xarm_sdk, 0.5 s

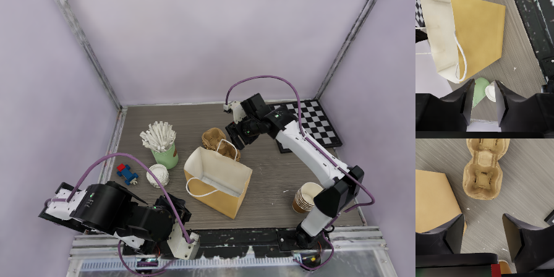R 325 -66 237, 40 41 -82, 68 -73 -3, 60. L 39 138 335, 24 -61 -76, -72 42 -55, 32. Camera -138 49 940, 56 1 -83, -2 -100 -3
right.set_servo_cartesian([325.4, -66.0, 237.3, -177.8, -35.0, 41.5])
right.set_gripper_position(584)
left.set_servo_cartesian([39.5, 138.2, 335.4, -143.9, -19.8, -133.9])
left.set_gripper_position(312)

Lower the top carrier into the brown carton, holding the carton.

right.set_servo_cartesian([364.9, -33.7, 181.9, -179.5, -28.6, 35.4])
right.set_gripper_position(590)
left.set_servo_cartesian([39.6, 138.2, 335.2, -143.9, -19.7, -133.8])
left.set_gripper_position(300)
